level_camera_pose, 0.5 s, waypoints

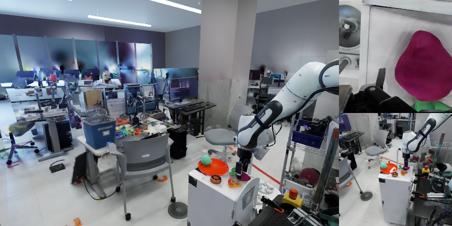R 397 597 884, 0 100 0, -65 0 -76, 82. Camera 626, 0 27 96, 100 0 0
R599649471500600500435500424082

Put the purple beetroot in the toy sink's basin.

R599649470500600500435500424038
